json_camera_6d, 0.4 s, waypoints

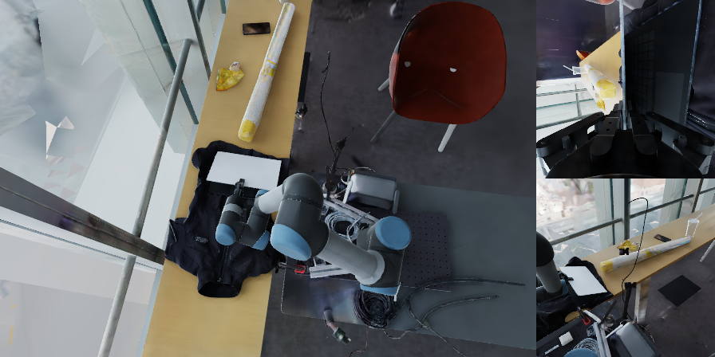R -113 20 1491, 15 -66 73, -8 73 68, 5. Camera 1513, 0 -34 -94
{"arm": {"position": [-0.113, 0.020, 1.491], "rotation": [0.985, 0.162, -0.058, -0.080, 0.730, 0.679], "gripper": 0.005}}

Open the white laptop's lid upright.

{"arm": {"position": [-0.111, 0.009, 1.478], "rotation": [0.985, 0.162, -0.057, -0.092, 0.776, 0.624], "gripper": 0.000}}
